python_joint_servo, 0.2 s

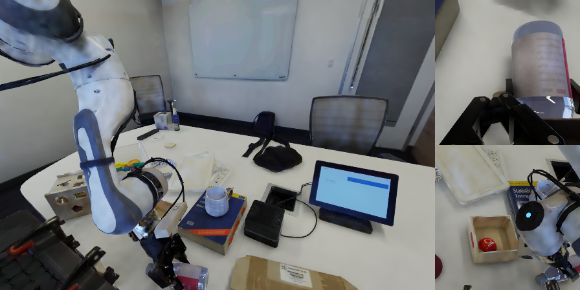R joints 5 55 -26 -129 -112 160 -10, 317 -262 28, -2 -64 -77, -92 -29 26, 62. Camera 115 -494 594, 78 42 -46, 46 -89 -3
arm.servo_j([0.090, 0.969, -0.457, -2.260, -1.963, 2.799, -0.177])
arm.gripper.move(0.062)

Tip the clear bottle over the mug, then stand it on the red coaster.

arm.servo_j([0.098, 0.939, -0.467, -2.283, -1.960, 2.805, -0.194])
arm.gripper.move(0.021)
